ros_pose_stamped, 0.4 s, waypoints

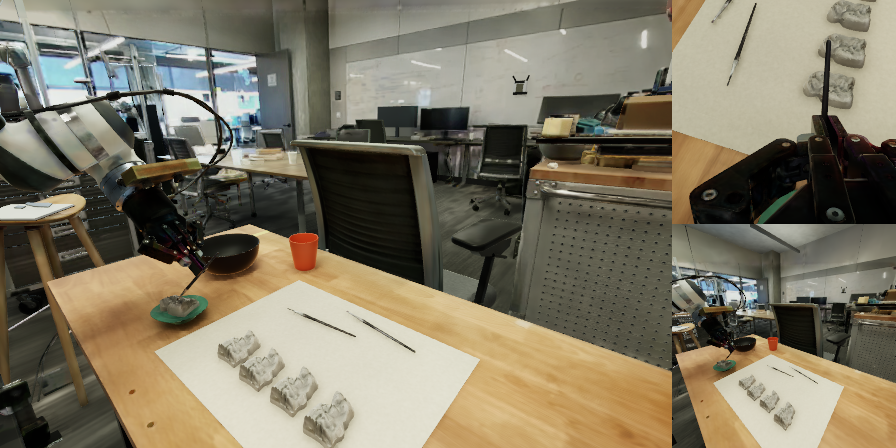R 478 92 130, 22 -67 -71, -95 -31 0, 4. Camera 240 -468 387, 70 64 -31, 67 -74 -2
pose: {position: {x: 0.4779, y: 0.0919, z: 0.1301}, orientation: {x: 0.749, y: -0.542, z: 0.308, w: 0.225}}
gripper: {position: 0.0035}

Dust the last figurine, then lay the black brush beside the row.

pose: {position: {x: 0.4839, y: 0.0768, z: 0.1266}, orientation: {x: 0.737, y: -0.562, z: 0.301, w: 0.224}}
gripper: {position: 0.0000}
